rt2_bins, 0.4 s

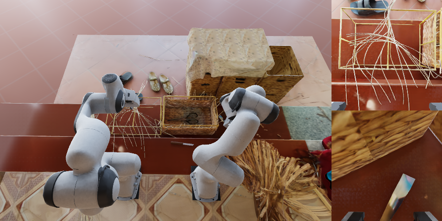R 442 -470 80, 12 25 -96, 88 -47 -2, 47. L 329 250 447, 1 -2 -100, 1 -100 2, 78. Camera -181 -9 1385, 47 1 -88, 1 -100 -1

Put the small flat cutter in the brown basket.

0 128 129 110 128 128 128 99 128 128 128 128 128 128 1
